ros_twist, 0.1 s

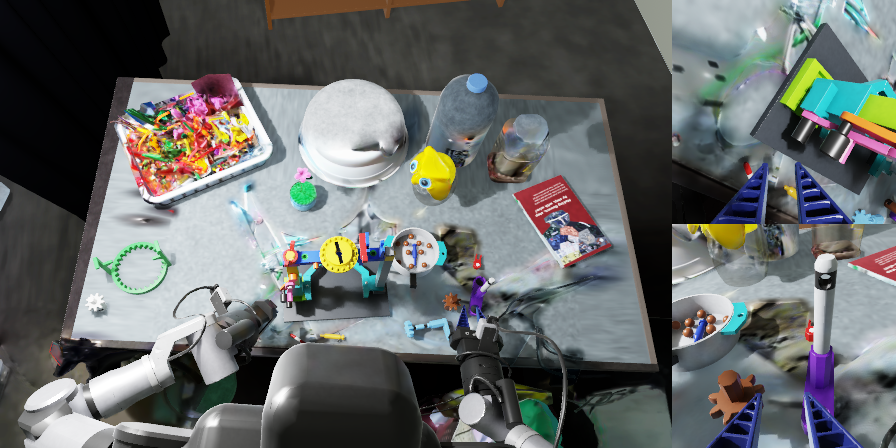R 383 -348 76, 94 0 -34, -3 -100 -7, 31. L 336 132 104, 48 -26 -84, 62 -58 53, 21. Camera 39 -12 1326, 40 0 -91, 5 -100 2

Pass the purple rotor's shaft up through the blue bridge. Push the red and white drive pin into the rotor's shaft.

right_twist: {linear: {x: 0.048, y: -0.082, z: -0.036}, angular: {x: -0.23, y: -0.08, z: -0.12}}
right_gripper: {position: 0.032}
left_twist: {linear: {x: -0.016, y: -0.018, z: -0.030}, angular: {x: 0.25, y: 0.30, z: 0.13}}
left_gripper: {position: 0.021}
